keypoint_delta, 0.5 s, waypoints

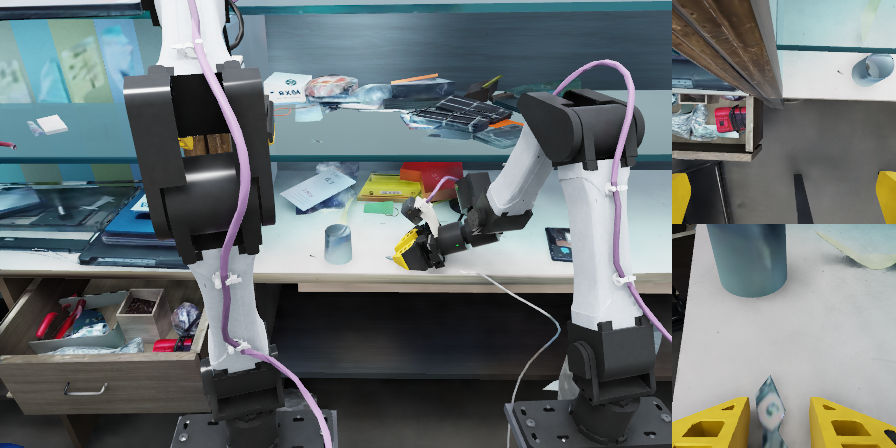R 118 528 775, -87 45 22, 24 0 97, 25. L -164 243 650, -2 88 47, 100 1 2, 93. Camera 540, -1 51 86, 100 1 0

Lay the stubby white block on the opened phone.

R501506498506505513500506487 L500500500
